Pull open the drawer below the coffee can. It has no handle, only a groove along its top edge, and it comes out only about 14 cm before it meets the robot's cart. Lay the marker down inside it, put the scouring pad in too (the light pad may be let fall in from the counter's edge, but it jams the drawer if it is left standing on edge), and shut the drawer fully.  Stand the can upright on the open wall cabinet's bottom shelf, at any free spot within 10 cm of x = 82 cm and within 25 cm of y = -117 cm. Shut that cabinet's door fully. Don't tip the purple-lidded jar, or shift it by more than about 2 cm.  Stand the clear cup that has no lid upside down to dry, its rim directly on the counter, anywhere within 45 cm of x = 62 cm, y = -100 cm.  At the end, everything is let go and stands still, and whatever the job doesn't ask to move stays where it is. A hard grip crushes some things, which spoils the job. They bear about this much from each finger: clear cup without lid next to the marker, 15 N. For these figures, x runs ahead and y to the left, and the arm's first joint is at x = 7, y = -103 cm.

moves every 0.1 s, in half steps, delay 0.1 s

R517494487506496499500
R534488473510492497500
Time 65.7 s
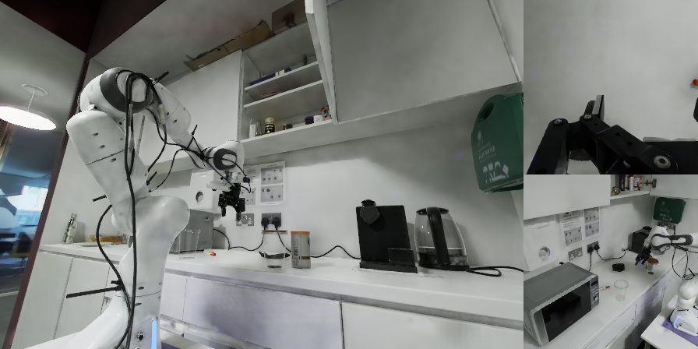C485 R464489491494594535421475556088e402419368

R555482456515488496500
R570476442522484494500
R572474436523484492500
R571476433524482490500
R571478433523482489500
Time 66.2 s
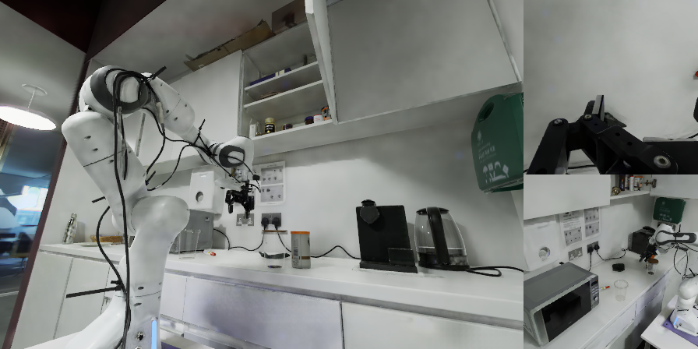C485 R475486484492590543417470548088e403421364

R570480435523480489500
R572482436524480490500
R574482435525478489500
R578482438525478489500
R580480442527476490500
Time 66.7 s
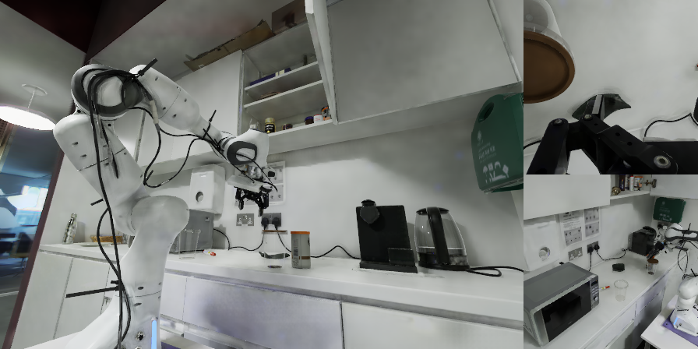C485 R489483472491582556412467534088e405425357

R579482446527476490500
R573482451527474490500
R573486454529472491500
R575488455529472491500
R567490462528474493500
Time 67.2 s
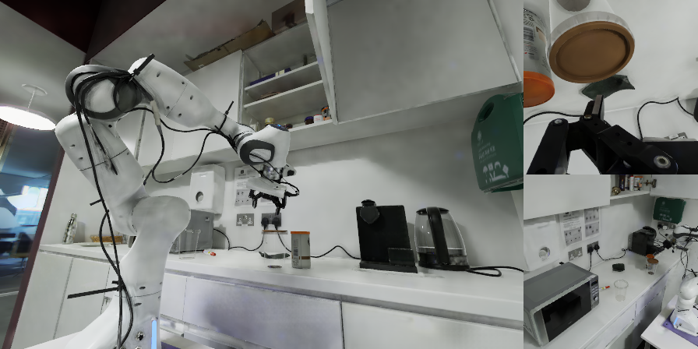C485 R504482462488572568407468517088e412428352

R570494465528472493500
R575496465530470492500
R564494473526474494500
R569500473529472494500
R573502474533470492500
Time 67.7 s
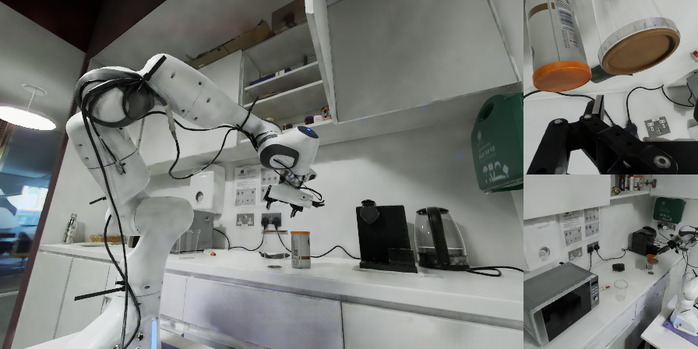C485 R518484454481560577404471499088e425432347

R559500481529476494500
R563506482532474494500
R567510482538470493500
R552502486532476494500
R558512488536474494500
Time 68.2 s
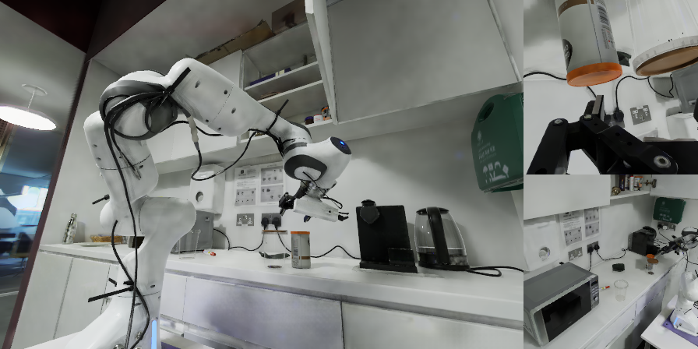C485 R529489450472549583404477482088e440438345

R563520489540470492500
R567532490541468491500
R566540494540470492500
R557540500538472493500
R540524499526480494500
